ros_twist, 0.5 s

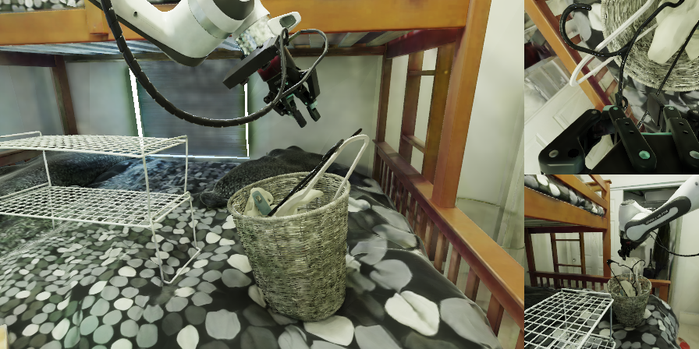R 718 20 432, 43 -33 -84, -16 89 -43, 36. Camera 219 -467 524, 58 76 -30, 79 -61 -1

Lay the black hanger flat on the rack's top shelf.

twist: {linear: {x: 0.003, y: -0.003, z: -0.004}, angular: {x: 0.00, y: 0.00, z: 0.00}}
gripper: {position: 0.036}
